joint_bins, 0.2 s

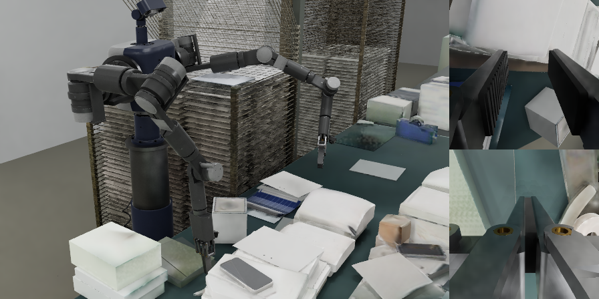R joints 3 68 -54 -89 79 39 18, 426 -413 37, 15 -9 -98, 84 -52 18, 0. L joints -11 80 80 -36 145 71 16, 678 196 216, 7 -70 -71, 5 -71 71, 32. Camera 943 -1677 951, -32 88 -34, 94 34 0

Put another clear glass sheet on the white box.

128 129 128 121 119 130 140 0 128 128 128 128 128 128 128 114
